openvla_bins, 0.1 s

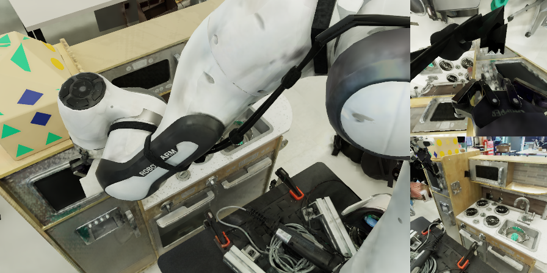R -238 77 783, -16 43 89, -86 38 -34, 38. Camera 1006, 0 -63 -78

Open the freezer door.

128 128 129 128 128 128 114
